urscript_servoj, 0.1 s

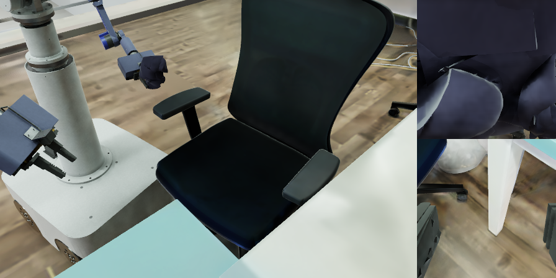R joints 9 26 3 -138 17 55 63, 374 -299 875, 63 34 -70, 48 -88 1, 41. L joints 102 112 -93 -83 49 -48 -12, 53 253 698, 87 -34 -35, -36 -93 0, 32. Camera 906 -510 1353, -46 62 -64, 80 60 0
servoj([0.1593, 0.4540, 0.0540, -2.4005, 0.2981, 0.9581, 1.0942]) # right
rq_move(129) # right
servoj([1.7882, 1.9474, -1.6208, -1.4552, 0.8624, -0.8307, -0.2104]) # left
rq_move(155) # left

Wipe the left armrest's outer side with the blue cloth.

rq_move(127) # right
servoj([1.9635, 1.9684, -1.5327, -1.7380, 0.9601, -0.6003, -0.3403]) # left
rq_move(255) # left
